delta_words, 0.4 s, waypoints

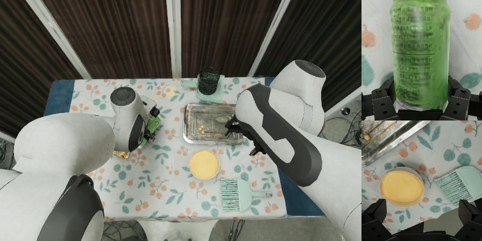R 186 714 222, -27 94 -22, 79 8 -60, 85. L -159 878 313, 1 100 1, 83 0 -56, 54. Camera 911, -1 92 39, 100 1 0

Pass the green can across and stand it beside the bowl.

R left 27 up 35 away 34 tipnear 10 cw 32 tipleft 15 open 1 L right 44 up 72 away 5 tipaway 3 cw 17 tipright 8 close 40
